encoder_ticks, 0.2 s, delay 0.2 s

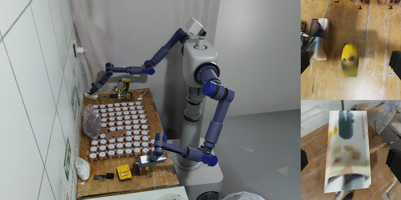R joints -48 92 82 -57 -21 67 41, 785 -346 64, 55 -33 -77, -51 -86 0, 76. L joints 64 61 -96 -92 -61 111 70, 402 539 95, 12 -52 -85, -98 -17 -4, 81. Camera 515 1619 1291, -9 -82 -56, -99 11 0
1501,3092,2985,1402,1804,2812,2518,76,2780,2746,957,1004,1358,3310,2847,81

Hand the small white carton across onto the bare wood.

1530,3091,2997,1494,1795,2749,2534,75,2783,2747,958,1006,1360,3308,2849,82
